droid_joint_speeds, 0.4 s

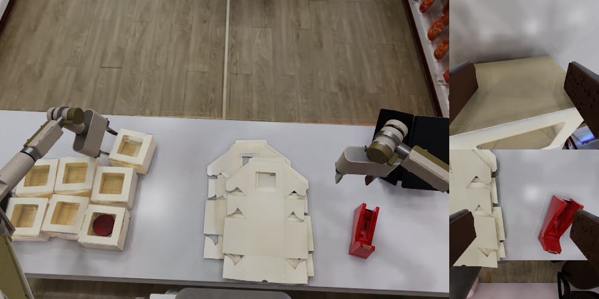R joints 2 39 -104 -89 -91 -126, 475 -365 265, 1 1 -100, 0 -100 -1, 84. L joints 17 51 -53 -102 59 -86, 660 459 68, 20 -30 -93, 96 -15 25, 78. Camera 17 19 1284, 47 1 -88, 5 -100 2

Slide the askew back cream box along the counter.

[0.00, 0.00, 0.00, 0.00, 0.00, 0.00, 0.00, -0.01, 0.07, -0.02, 0.07, 0.08, -0.21, 0.09]
